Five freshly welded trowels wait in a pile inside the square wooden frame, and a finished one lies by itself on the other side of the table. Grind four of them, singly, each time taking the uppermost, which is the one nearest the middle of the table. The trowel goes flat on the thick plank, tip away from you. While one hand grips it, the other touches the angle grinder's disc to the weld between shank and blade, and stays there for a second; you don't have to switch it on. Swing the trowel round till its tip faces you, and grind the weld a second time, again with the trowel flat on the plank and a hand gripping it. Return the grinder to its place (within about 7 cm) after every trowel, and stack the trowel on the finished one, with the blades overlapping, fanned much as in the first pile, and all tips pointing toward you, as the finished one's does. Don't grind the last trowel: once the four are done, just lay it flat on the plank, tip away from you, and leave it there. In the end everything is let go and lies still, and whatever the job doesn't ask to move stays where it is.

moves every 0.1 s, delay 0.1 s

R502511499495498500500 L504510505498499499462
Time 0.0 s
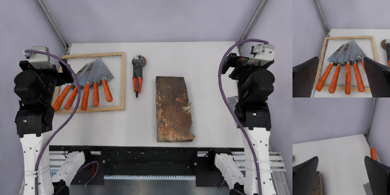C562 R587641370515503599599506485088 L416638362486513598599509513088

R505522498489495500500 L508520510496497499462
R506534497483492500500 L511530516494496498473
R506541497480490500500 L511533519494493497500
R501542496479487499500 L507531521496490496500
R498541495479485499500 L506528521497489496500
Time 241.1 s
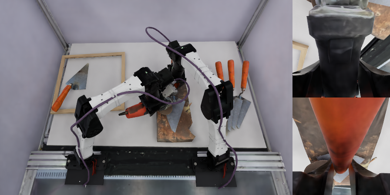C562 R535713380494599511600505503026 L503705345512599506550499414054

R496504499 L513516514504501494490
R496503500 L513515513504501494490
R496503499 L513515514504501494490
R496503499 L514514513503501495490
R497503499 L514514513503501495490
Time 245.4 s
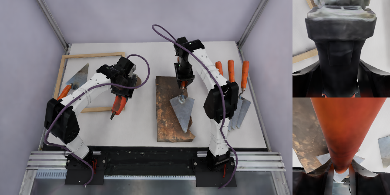C562 R546708379499600508600500508026 L473712370510594533596499472054

R536490490502487496490 L528472574525489489490
R529493490501488497490 L525470566523492490490
R534492491502488496490 L525472572525490490490
R539492492503487495490 L524473574525489491490
R530492492503489496490 L522472564523491492490
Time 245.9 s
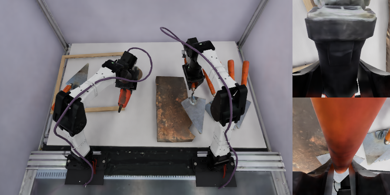C562 R558707376502600508598496518026 L476713382508591541598499483054

R535491492503488496490 L524471571525489491490
R535498495504488496490 L523470575526488491490
R528500495503490496490 L521467567525490492490
R531506495503490495490 L521467573527489492490
R521502499504491496490 L518465561526491493490
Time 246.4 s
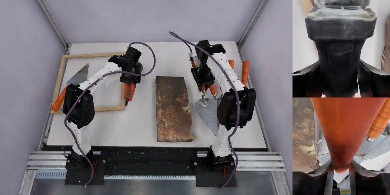C562 R570708374506600508596492526026 L479716394504589545600500493054

R518514501504492497490 L518470566526490493490
R514520504504493498490 L519474570526490493490
R511516504504494498490 L518471564525492493490
R508510505504495498490 L517468559525493493490
R506508507504496498490 L515469554525494493490
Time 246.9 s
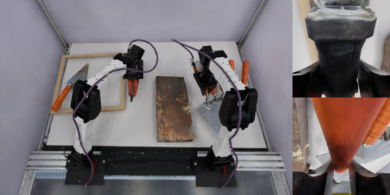C562 R575715373507599508595490531026 L481721402500587549600500500054

R506512505504496498490 L515470553524495493490
R507515502502496498490 L516472555525496493490
R507514502501497498490 L516472555524496493490
R507507503502497498490 L515471553524496493490
R506504503502497499490 L515468550524496493490
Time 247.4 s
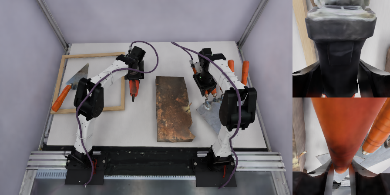C562 R575719374507599511594489532026 L481727405498587549600501502054

R505504500501497498490 L515465550524497493490
R505503498500497498490 L516464550525497493490
R505502498 L516465550524497493490
R505501498 L515467549524497494490
R504501498 L514466548523497494490
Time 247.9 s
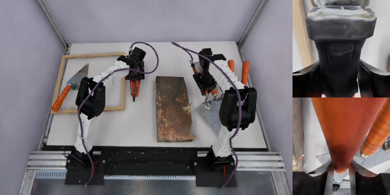C562 R576720375508599512594489533026 L482730407498587549600500503054

R503500499 L514463547523497494490
R502498500 L514459546524497494490
R501497500 L514456546524497493490
R501497500 L514455546525497493490
R500497500 L514455546524497493490
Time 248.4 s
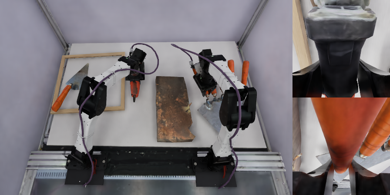C562 R577721375509599512593488535026 L482732407498588548600501503054

R500497500 L514457545524498493490
R500497500 L513461540521498493490
R500498500 L512469533518499494490
L509477523513500495490
L508483517510500496490
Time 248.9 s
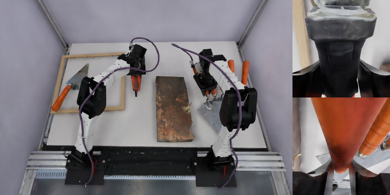C562 R577720375509599512593487535026 L484726415498581559600498506054

L507486513508501496490
L507486511507501496490
L506488509506501496490
L505490506505501497490
L503492504503501498490
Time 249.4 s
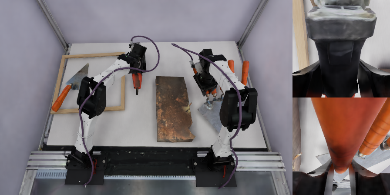C562 R577720375509599513593487535026 L485724418500577563600496505054

L502493502
L502494501
L502494501
L502494501
L502494501
L502494501
L502494501
L502495501
L502496501
L501497501
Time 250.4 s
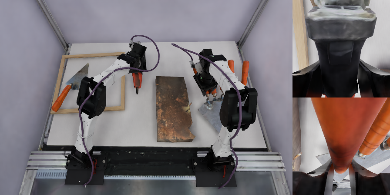C562 R577720375509599512593487535026 L485723419500576564600496505054

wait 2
L501502500
L501502500
L502502500
L501502500
L501502500
L501502501
L501502501
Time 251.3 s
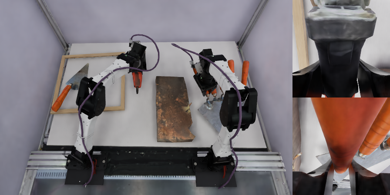C562 R577720375509599512593487535026 L485722419501576565600495505054

L501502501
R500504500 L501512500498500499490
R500508501 L501522500496500499490
R500511501 L501529500495500499490
R500511502500500501490 L500535500494500500490
R500510504 L500540500493500500490
R500507504 L501539500493500500490
R499509504 L502542500493500501490
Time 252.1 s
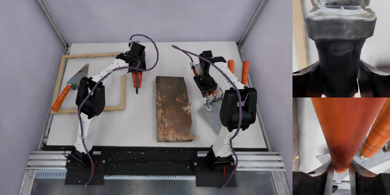C562 R577723374509599512593487534026 L485722419503577564600493504054

R498511502 L502545500493500501490
R498512502 L503548499492500502490
R498512502 L503550499492500502490
R498512503498499501490 L502553499491500502490
R499515503 L502553499491500502490
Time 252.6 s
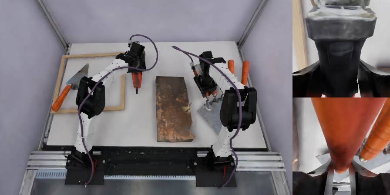C562 R577724375509599513593487534026 L485724419504578563600492504054

R499516502498499501490 L502550499491499501490
R499514502498498501490 L502545500492499501490
R498512501498498501490 L502541500493499501490
R498509502 L503537500494499501490
R498509502 L503535500494499501490
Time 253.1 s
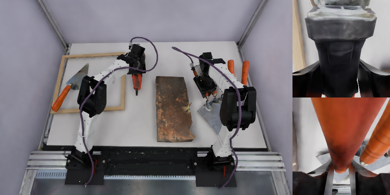C562 R578726375509599513593487534026 L485728418503580560600493504054

R498509501498498501490 L503535500494499501490
R498509501497498501490 L503535500494499501490
R498508500 L503534500495499501490
R498505500 L502527501496500501490
L502515501
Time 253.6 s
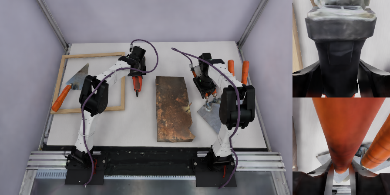C562 R577728375508599511593488535026 L485735418502582557600494505054

L502503502
L501499502
hold
hold
R500498501
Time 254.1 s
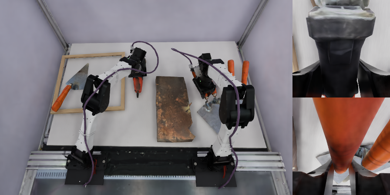C562 R577728375508599511593489536026 L485737418503583556600494505054

R500498502
R500498502
R500498502
R500498502
R500498502
R500498502501500500514 L500499499500500500527
R500498502501500500512 L500500499500500500527
R500499502501501500511 L500500499500500500525
L492522479490501504500
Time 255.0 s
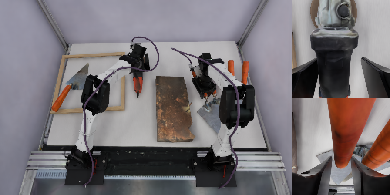C562 R577728375508599511593489536037 L488728426505575566599488505079

L490545466482502507500
L491555463479502508500
L490555463479502508500
R499489499 L488541463481502508508
R499477499 L489523465485502508508
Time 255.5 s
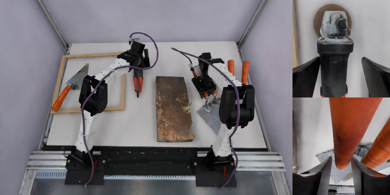C562 R577728376508599511593489536037 L487725426506573568599487505081

R499463499502500501500 L491499470490502507506
R498454498504500502500 L494476476496502506500
R498451491510500505500 L494460477499502505500
R499449486516500509500 L494446479502502505500
R500451483521500512500 L489440480503502505500
